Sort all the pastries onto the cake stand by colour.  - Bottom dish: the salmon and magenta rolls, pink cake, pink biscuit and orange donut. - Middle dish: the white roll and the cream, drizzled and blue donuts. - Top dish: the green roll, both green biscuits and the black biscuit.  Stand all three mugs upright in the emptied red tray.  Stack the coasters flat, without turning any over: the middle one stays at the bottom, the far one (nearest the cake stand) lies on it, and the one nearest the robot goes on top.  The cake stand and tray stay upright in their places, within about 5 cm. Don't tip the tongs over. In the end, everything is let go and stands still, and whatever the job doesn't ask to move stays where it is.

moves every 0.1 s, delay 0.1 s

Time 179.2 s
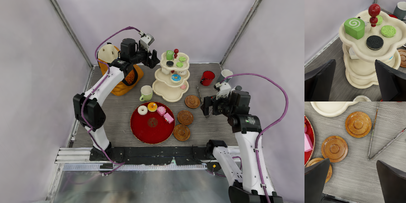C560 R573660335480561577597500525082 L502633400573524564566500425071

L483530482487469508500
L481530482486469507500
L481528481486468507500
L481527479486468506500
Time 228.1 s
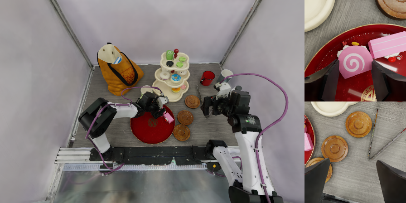C560 R573660335480561577597500526082 L512704348574561528536499407054

L497449504
L498457505
L499471502
L498485500
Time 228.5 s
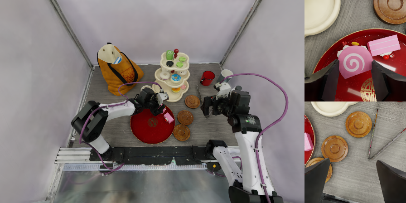C560 R573660335480561577597500526082 L511694349574561528537499407054

L498490499
L500488501
L501487502
L502486503503501499490
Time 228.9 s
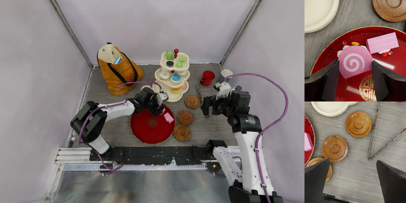C560 R573660335480561577597500526082 L510695348573562527537497407054

L502486504503500498490
L502490503503500499490
L501496501
hold
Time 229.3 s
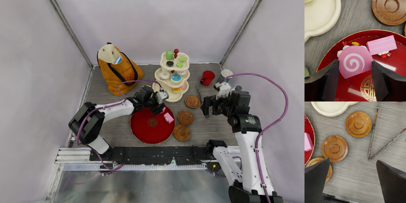C560 R573660335480561577597500526082 L510691349575560528536499407054

L500503500
L500502500
L500502500
L500502500
L500502501
L499502501
L499502501
L499502501
hold
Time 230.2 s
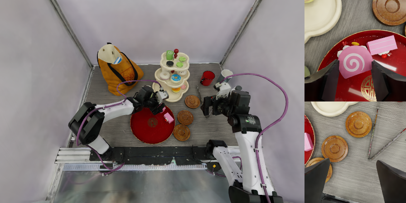C560 R573660335480561577597500526082 L510691349574561528536499407054

hold
hold
L501499506501494496490
L501498512502488493490
L502495518505482489490
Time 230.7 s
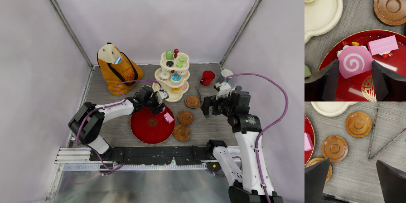C560 R573660335480561577597500526082 L510691350574560530538500407054

L501495521506478487490
L502492524507476485490
L504487526509475484490
L506486527511474483490
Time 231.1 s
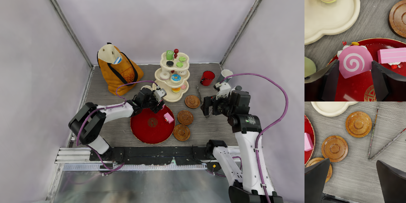C560 R573660335480561577597500526082 L509691356571552547555501416054

L505488526511474484490
L503492526511473485490
L501492525511473485490
L499491525512472486490
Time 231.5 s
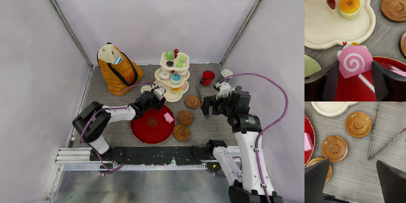C560 R573660335480561577597500526082 L511688363564539566572502430054

L497491524513472487490
L496493522513471488490
L495493521514471488490
L495493518514470489490
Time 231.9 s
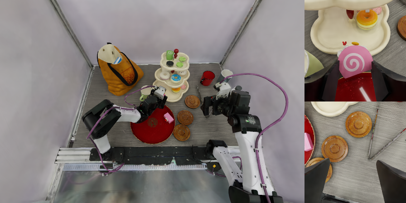C560 R573660335480561577597500526082 L512689368548527583586504449054

L496490517514470489490
L496491515513469489490
L494496512512468490490
L492503519510472492490
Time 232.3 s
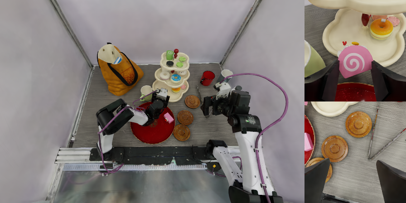C560 R573660335480561577597500526082 L512690372527516595596505472054

L490508526508476493490
L490506530505483494490
L492504529504489495490
L492502528503493496490
